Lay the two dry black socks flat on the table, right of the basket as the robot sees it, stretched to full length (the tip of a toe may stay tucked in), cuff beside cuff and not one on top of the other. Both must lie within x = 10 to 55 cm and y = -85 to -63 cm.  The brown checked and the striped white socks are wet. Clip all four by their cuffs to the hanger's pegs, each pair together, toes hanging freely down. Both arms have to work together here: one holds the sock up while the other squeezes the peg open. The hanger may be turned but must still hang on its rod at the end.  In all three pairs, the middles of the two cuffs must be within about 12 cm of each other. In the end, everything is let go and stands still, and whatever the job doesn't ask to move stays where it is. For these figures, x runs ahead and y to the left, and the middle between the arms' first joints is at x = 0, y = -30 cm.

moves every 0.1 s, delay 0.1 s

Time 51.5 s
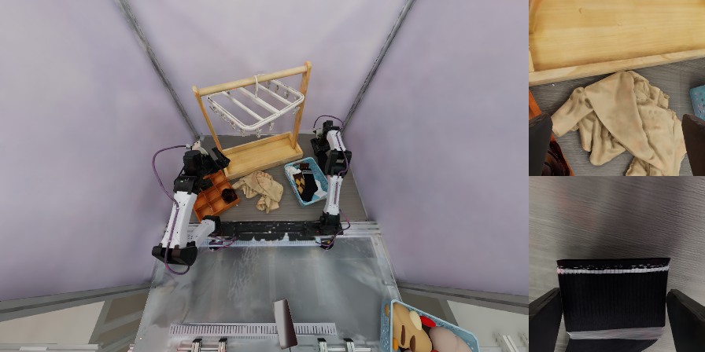C559 R597730432498594533595492530071 L443659368517550585587452511089

R498518504497501499500
R498515500496501499500
R500510500497501499500
R501508501
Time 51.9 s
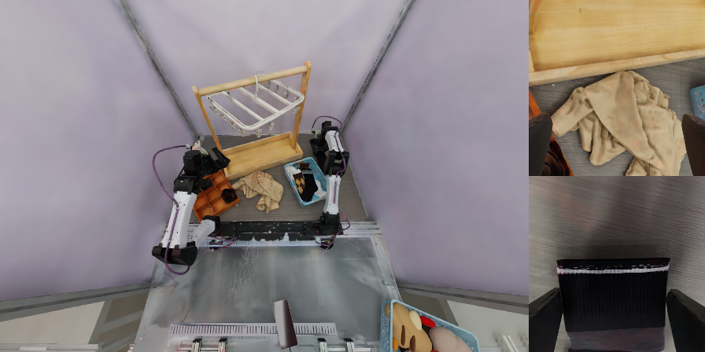C559 R596732433498595532595492531071 L443659368517550585587452511089

R500508500
R500508500
R501508501499502499515
R500509500499502499515
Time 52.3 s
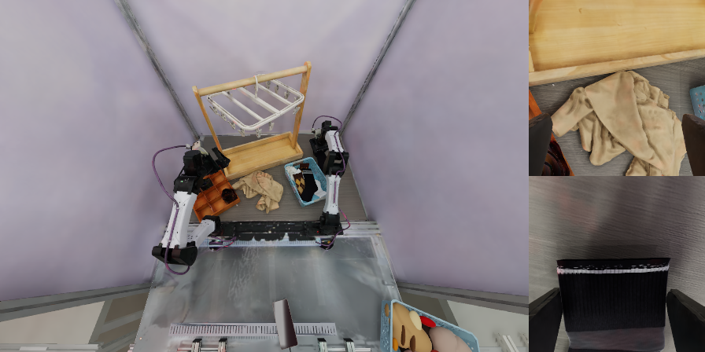C559 R596732433498595531595492531072 L443659368517550585587452511089

R500506499499501500512
R500504500
R500503500
R500502500
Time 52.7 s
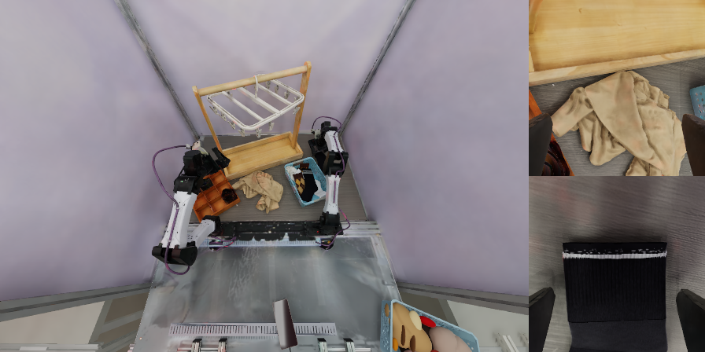C559 R596734433498595530595492530085 L443659368517550585587452511089

R500499500
R501498500
R502495497
R502492494
